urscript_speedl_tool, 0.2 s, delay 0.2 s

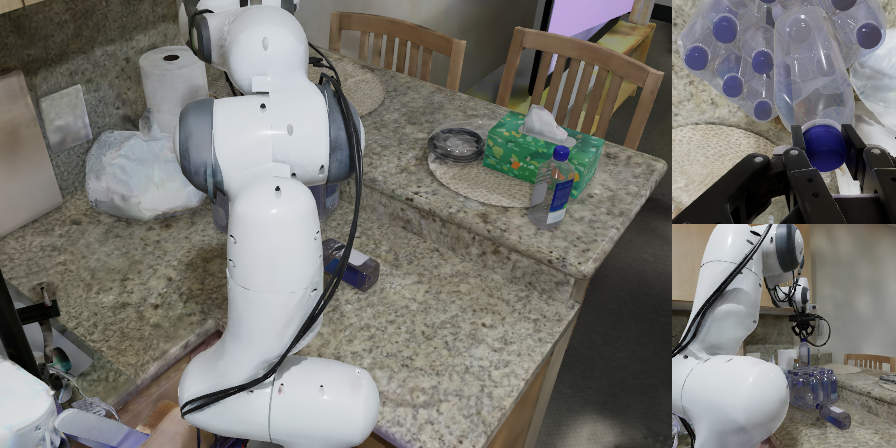R -159 623 1237, -10 91 39, -98 -1 -21, 31. Camera 984, 0 62 78, 100 0 0

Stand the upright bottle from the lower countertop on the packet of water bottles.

speedl(in_tool([0.002, 0.001, 0.005, -0.01, -0.01, 0.00]), a=5)
rq_move(255)
